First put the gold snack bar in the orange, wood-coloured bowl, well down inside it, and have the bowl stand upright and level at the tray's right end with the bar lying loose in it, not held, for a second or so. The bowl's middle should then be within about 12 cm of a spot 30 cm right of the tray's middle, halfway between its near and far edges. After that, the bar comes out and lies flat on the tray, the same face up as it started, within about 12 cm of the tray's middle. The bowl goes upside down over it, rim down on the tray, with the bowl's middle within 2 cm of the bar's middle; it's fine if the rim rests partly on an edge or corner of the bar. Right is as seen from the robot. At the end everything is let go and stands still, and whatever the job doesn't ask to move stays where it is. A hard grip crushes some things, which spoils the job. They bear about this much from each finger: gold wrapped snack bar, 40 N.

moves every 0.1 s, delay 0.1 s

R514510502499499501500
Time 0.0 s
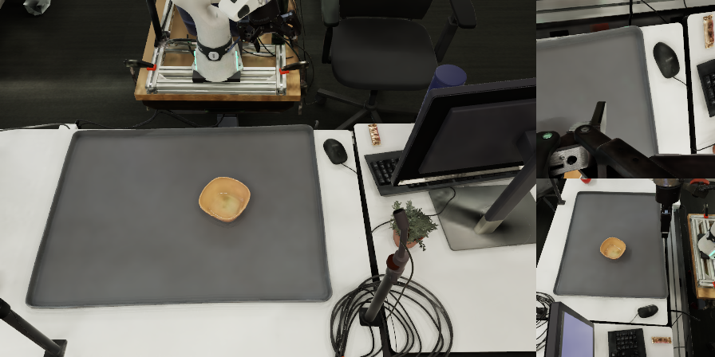C554 R507690490527596513596475486084e456617596

R527521503499499502500
R547535505498498504500
R561546506497499505500
R570551507497499505500
R572553508497499505500
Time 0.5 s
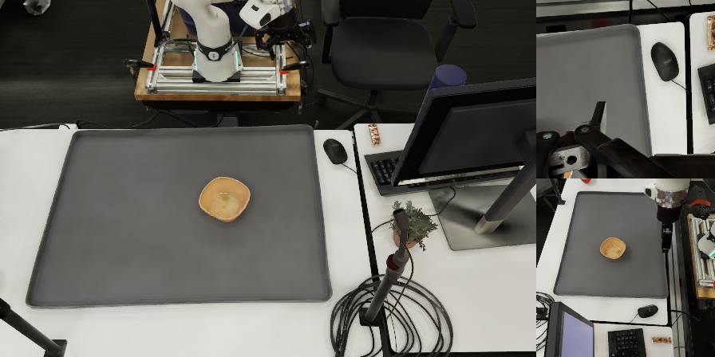C554 R525704492520598509598481491084e460616591

R571553507498499505500
R569552505498499505500
R567552503497498506500
R568552501497498506500
R571552501497498506500
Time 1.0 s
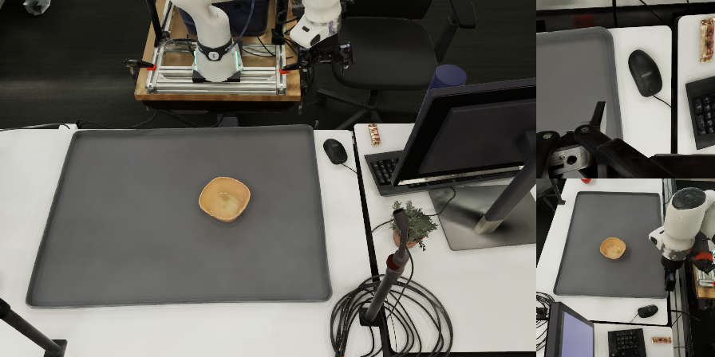C554 R547723496512599505599488495084e466616577

R572553500498498506500
R570554499499498504500
R568556499500499503500
R563559498500499502500
R559561498500499502500
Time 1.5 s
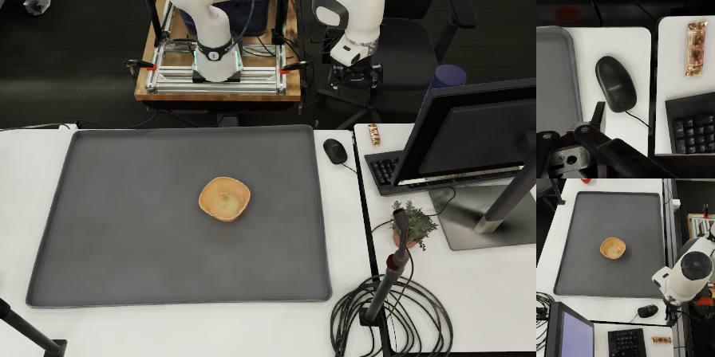C554 R571746499504600501600496499084e478623551

R553560498499499503500
R549558497498500503500
R541547496
R534535495
R526523494
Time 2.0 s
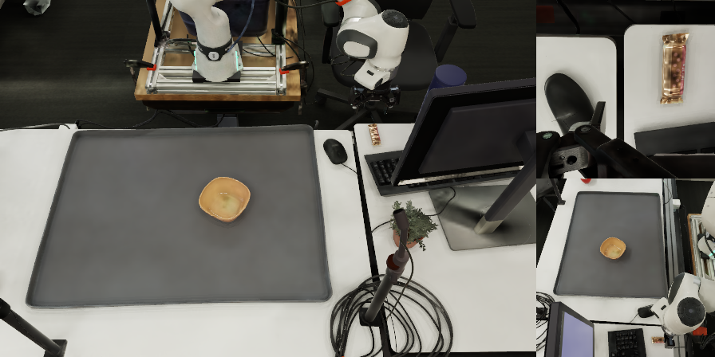C554 R584765500501600502600499501084e489634536

R520515493
R514507493
R510503493
R508500494
R507499494
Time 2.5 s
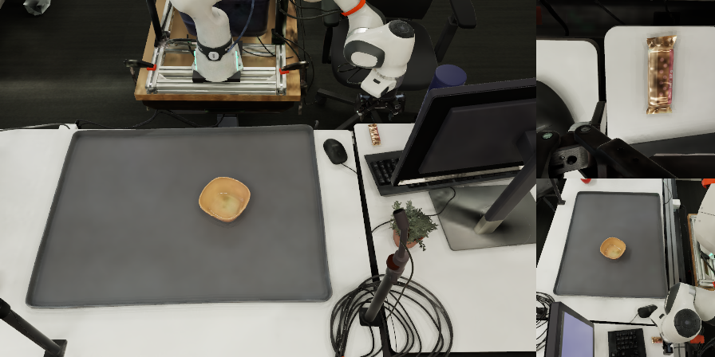C554 R587769500501600502600499501084e493639533

R506499495
R506500495
R505500497
R504501498
R502501499
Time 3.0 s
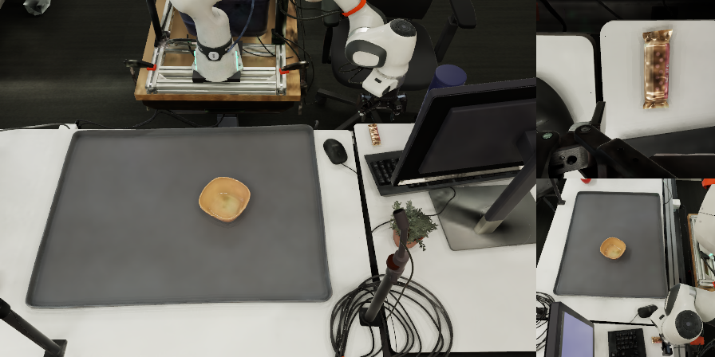C554 R589769499501600500600499500084e494639533

hold
hold
hold
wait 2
R502507502500498501488
R503515504500497501488
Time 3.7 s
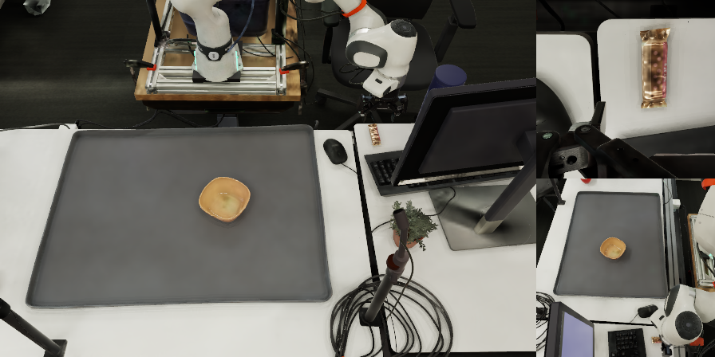C554 R589769498501600499600499500084e495640532

R505523506500497501477
R506527507501497500487
R506530505501498500489
R505531503
R503527501
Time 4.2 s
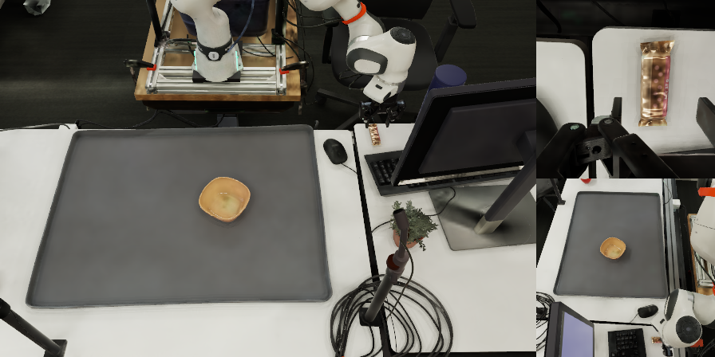C554 R590779501500600500600500504060e498644530

R502522500
R502516499
R502512499
R502508499
R502507499
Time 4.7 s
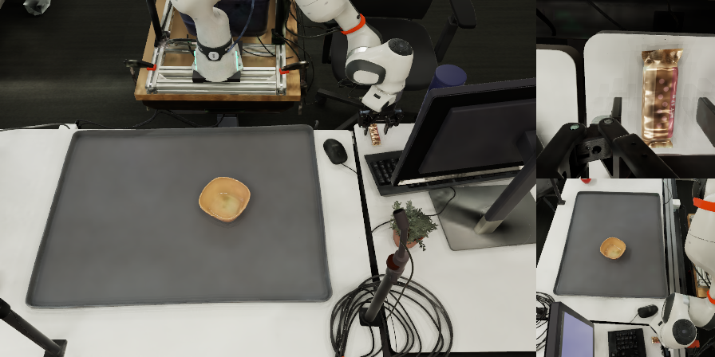C554 R590786501500600500600500504060e500648528

R501504500
R501502500
hold
hold
hold
R500500499499500500460
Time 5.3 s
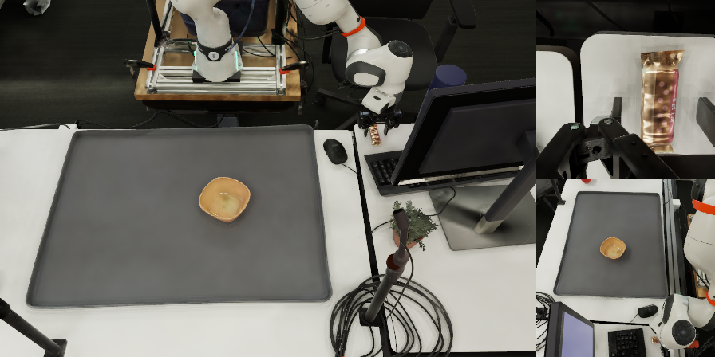C554 R590787501500600500600500504060e501649528

R500500499499500500460
R500500500500500500460
R500499500500500500460
R500499500500500500472
R499500500500500500473
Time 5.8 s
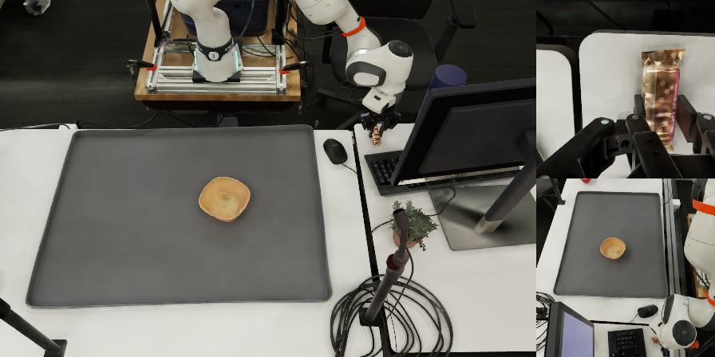C554 R591787501500600500600500504028e501649528

R499500500500500500473
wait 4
R500482501
R500464501
R495442499
R487424498
R465424490502503502490
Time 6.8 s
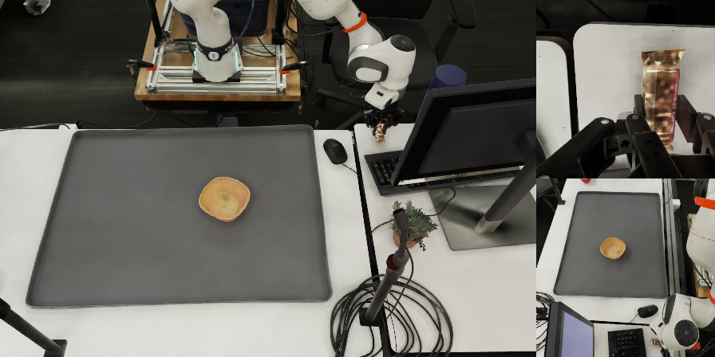C554 R593778499502600497600498503028e498645530

R444432483503505502490
R423456476503507502490
R411477472503508502490
R406492472503509501490
R409498472503509500490
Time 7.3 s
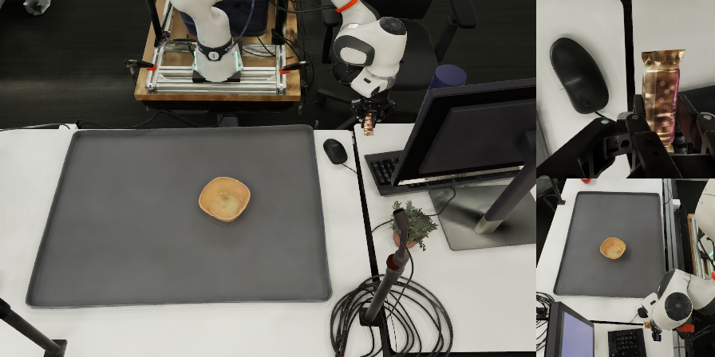C554 R572761485500600497600500493028e485632536

R412499472503510499490
R415497471502510499490
R417495470502510499490
R418494470501509499490
R419493470501509498490
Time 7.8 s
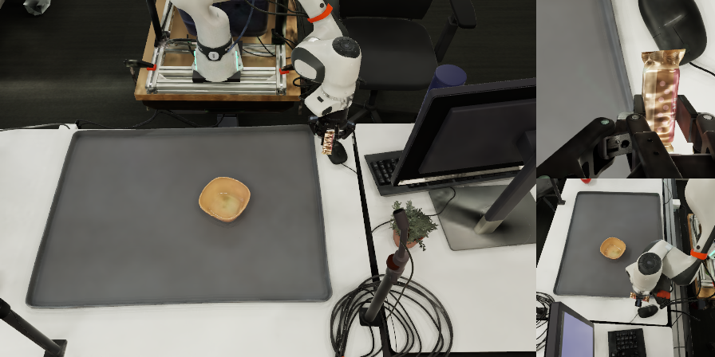C554 R540763469499600499598501479028e474628537

R420494471501509498490
R421494471501510498490
R422495471501510498490
R423495470501510498490
R424496470501510498490
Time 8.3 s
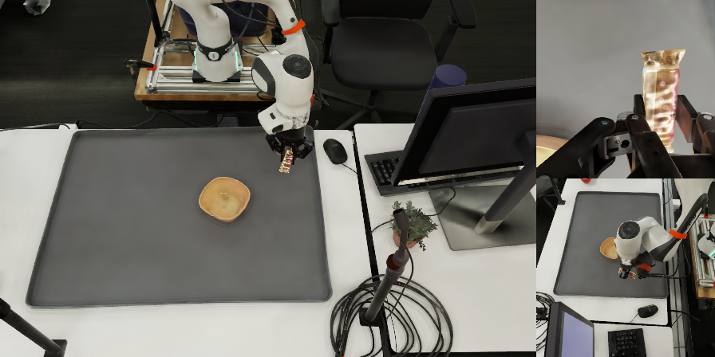C554 R510764453498600498594501465028e466626536

R425496469501510497490
R428496466501509497490
R433497465501509497490
R439499465502508497490
R454502472503506496490
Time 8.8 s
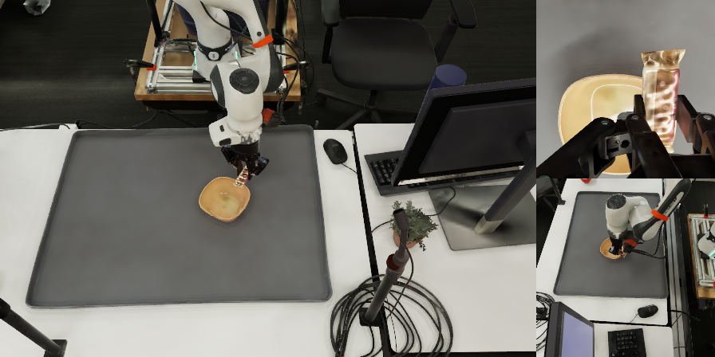C554 R479762439497600496588501453028e459627533

R466505478503505496490
R479505485504502496490
R486504490504501497490
R494502495504500497490
R499500499503499497490
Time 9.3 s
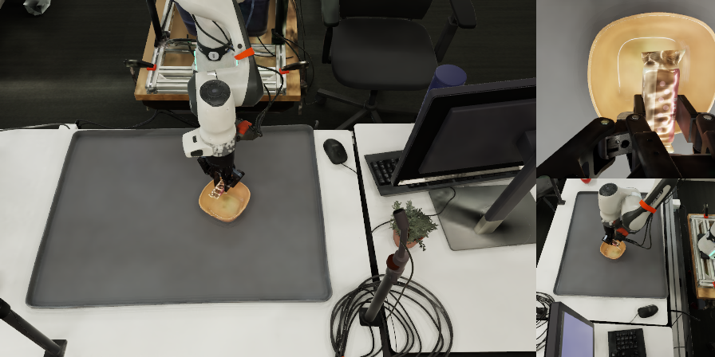C554 R468763432497600497586501448028e455629529

R501500502503499496490
R502500503503499496490
R502500503503499497490
R501500503503499497490
R501500502503499497490
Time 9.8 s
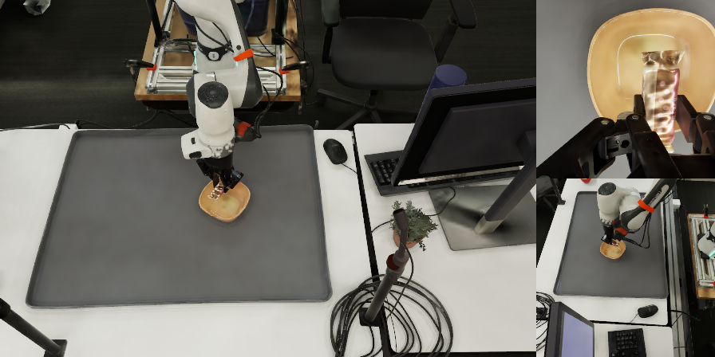C554 R468763432498600498586500449028e455630529

hold
hold
R502501500
R502501500
hold
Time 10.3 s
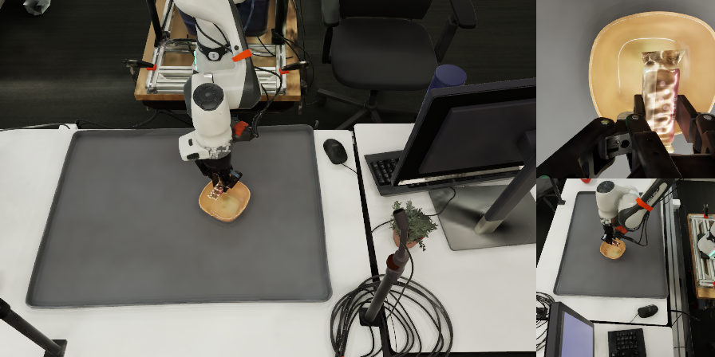C554 R468763432501600500586499450028e455630528

hold
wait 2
R501517500
R502534500
R502548500499499500490
R502555497
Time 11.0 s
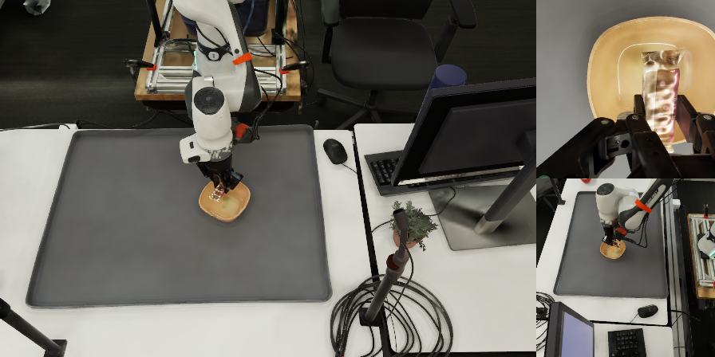C554 R469769433501600501586499449028e454633525

R501549496
R498539496498499502490
R497527494498498503490
R496518493497498504490
R496512493497498504490
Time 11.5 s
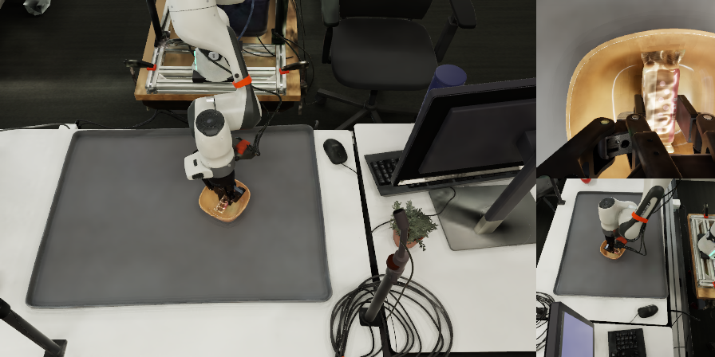C554 R470785434504600503586498449028e454640518

R496509494496498504490
R496506495496498504490
R496504496497498504490
R496503496497498505490
R496502496497498505490
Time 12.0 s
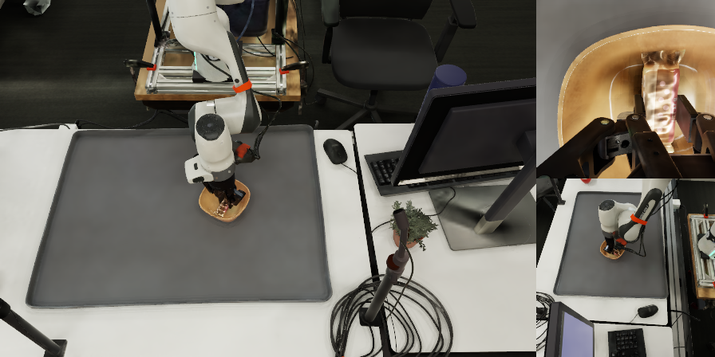C554 R470787433504600502586497449028e454641516

R496501496497498504490
R496501496497498504490
R497501497497499503490
R498502499
hold
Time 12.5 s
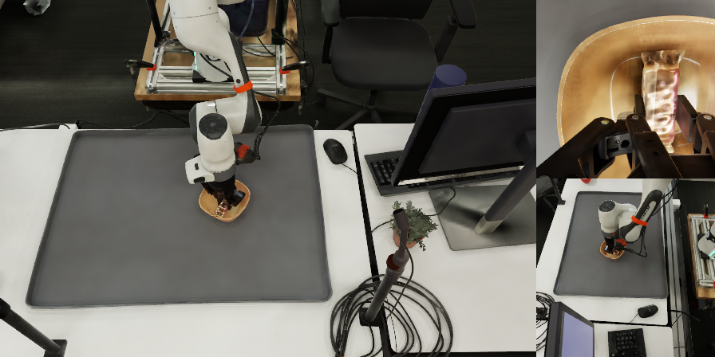C554 R469787432501600500587499451028e455641516

R499501503
R499500503
R499499503
R499498503
R500498502
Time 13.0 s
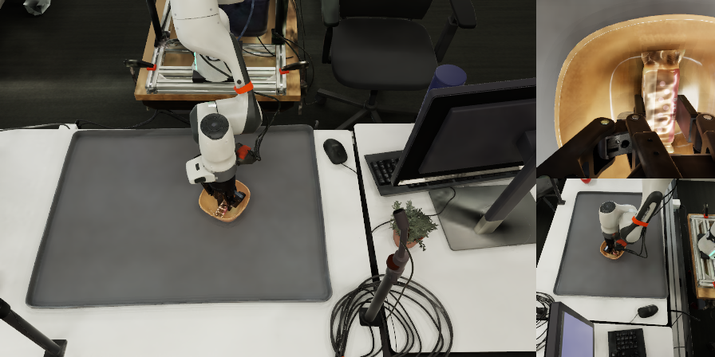C554 R469788432501600499587499451028e455642516

R500498502
R500497501
R499497501
R500497501500500500519
R500497501500500500519
R499497501500500500519
R499497501500500500511
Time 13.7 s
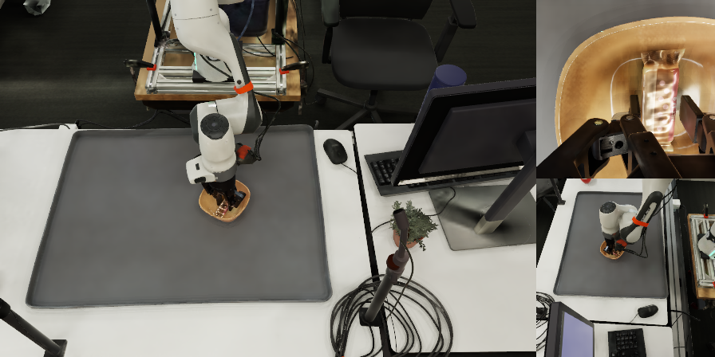C554 R469788432501600499587499451046e455642516

R500498501
R500498502
R500499502
hold
hold
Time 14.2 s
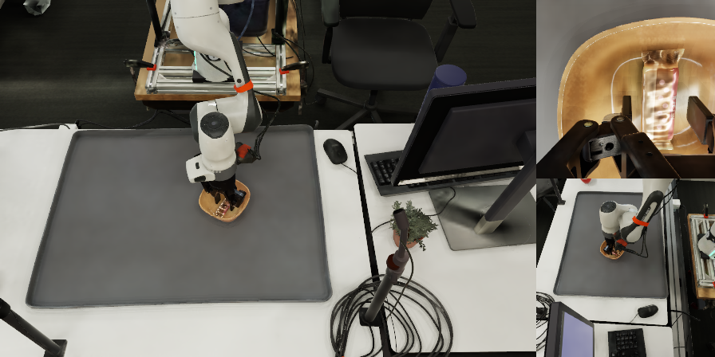C554 R469787432500600499587499451046e455640517

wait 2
R498483501
R497466501
R491450506500500499500
R486440512500500497500
R479450519497500490500
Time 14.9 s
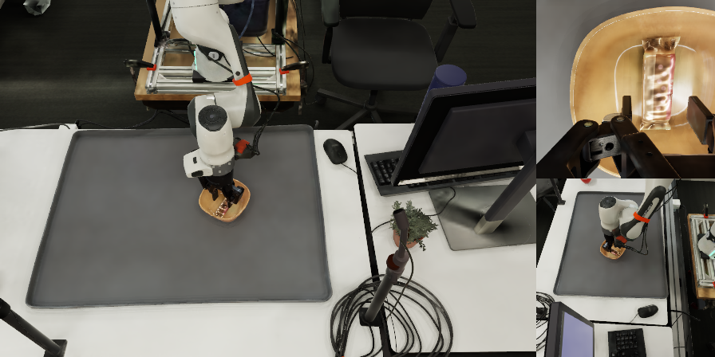C554 R466777431499600497587499450046e453636522

R475465524494499483500
R469483527491498479500
R465494525488499478500
R470504520489499481500
R478509514490499484500
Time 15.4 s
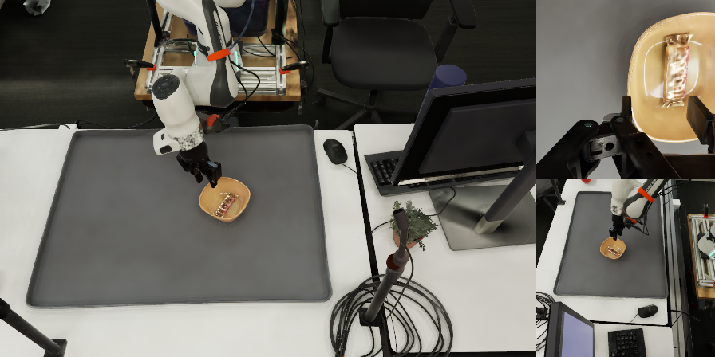C554 R454768441523597488583474452046e445628533

R495518503493500489500
R508525494495500493500
R516529487496500496500
R519531484497500496500
R516528484497500496500
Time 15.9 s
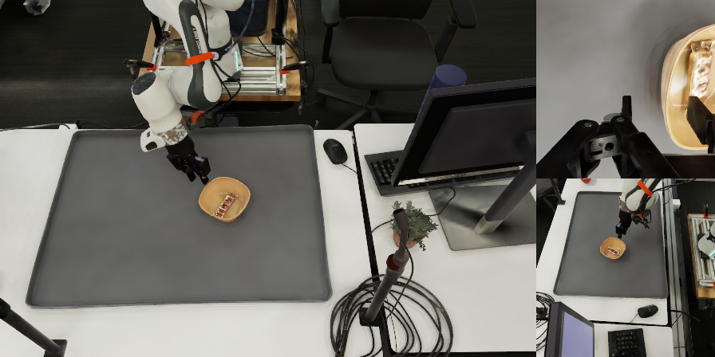C554 R452775444529594483582466453046e439629533

R513524484498500497500
R511518482498500497500
R510514481497500497500
R507510482497500497500
R506509483498500497500
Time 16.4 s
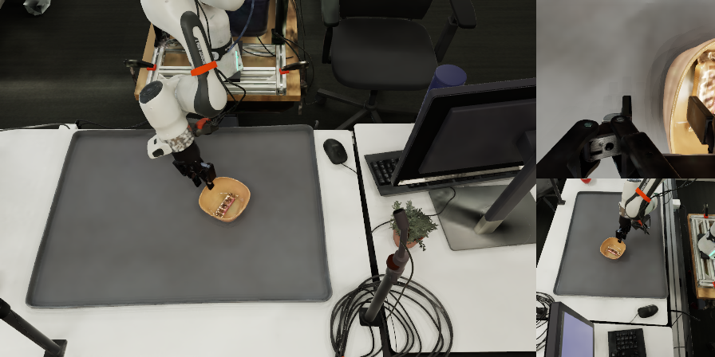C554 R454779444530594483582466453046e437632529

R505507484498500497500
R505506484498500497500
R505506485498500497500
R505507485498500497500
R505507487
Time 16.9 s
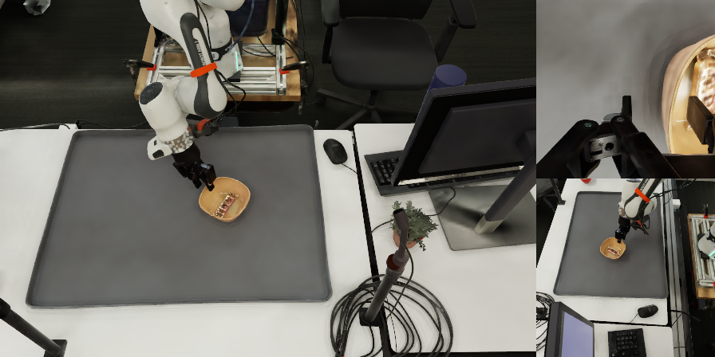C554 R455780442531593482581464454046e437633528

R503506490
R501504494
R499501498
hold
R499497502
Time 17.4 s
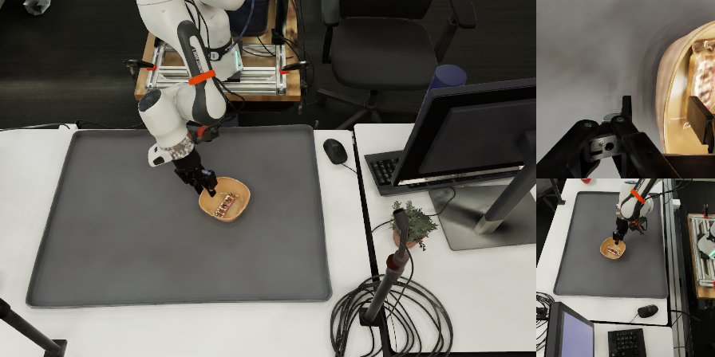C554 R455782439533593482580463454046e436635525

R500497502
R500497502
R500497503
R499497503
R499497503
R499497503
R499497503
R499497503500500501460
R499498503500500501460
R500498504500500501460
R500499503500500500472
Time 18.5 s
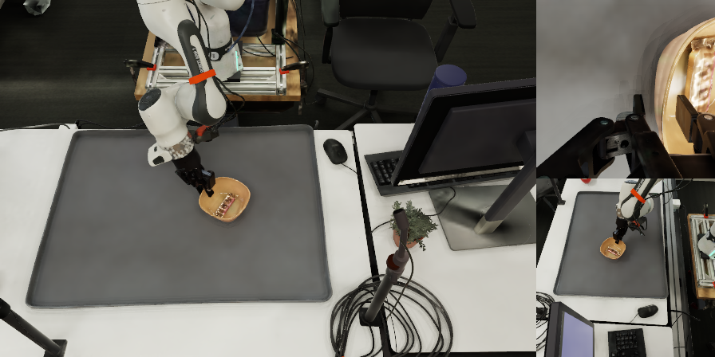C554 R455781439532593481581463454014e436635526

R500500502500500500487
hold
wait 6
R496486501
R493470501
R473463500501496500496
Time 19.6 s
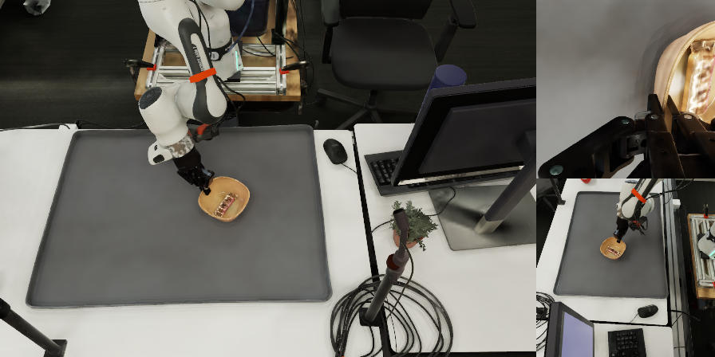C554 R455780440532593481581463454004e437633528

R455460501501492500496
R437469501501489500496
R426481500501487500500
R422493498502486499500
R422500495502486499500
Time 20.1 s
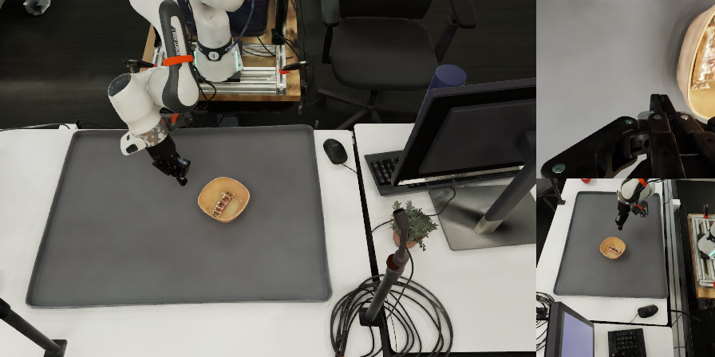C554 R433769442533593483585463463000e435629534

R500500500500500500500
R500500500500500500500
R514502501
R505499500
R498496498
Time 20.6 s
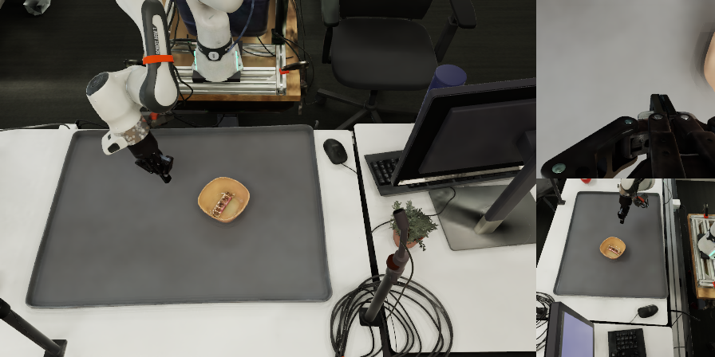C554 R428769443534593485586463466000e432629535

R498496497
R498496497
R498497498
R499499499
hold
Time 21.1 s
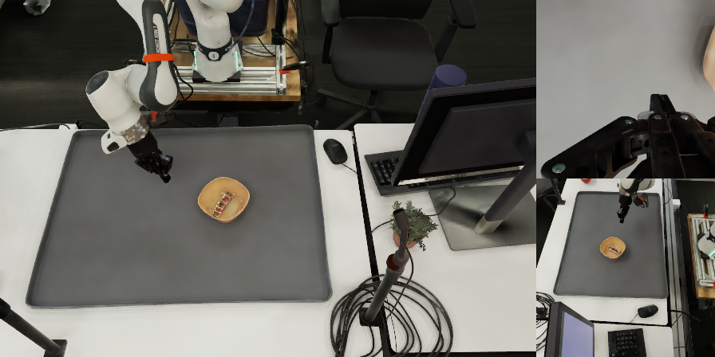C554 R428768442534593484586463466000e432629536

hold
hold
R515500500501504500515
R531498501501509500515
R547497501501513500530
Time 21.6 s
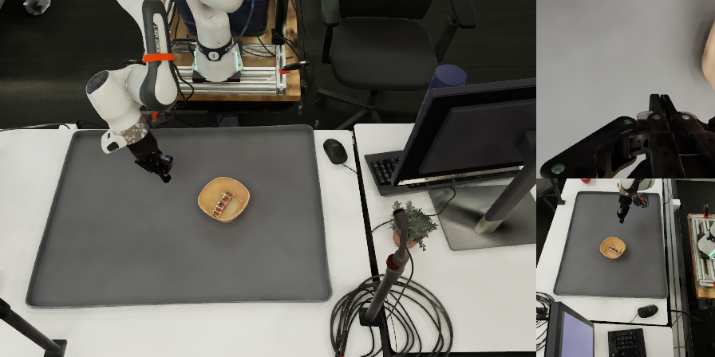C554 R429768442533593484585463462014e434629536

R558495503501516500518
R558497505500516500530
R553499506500516500517
R539511504500512501513
R528522502500507500500
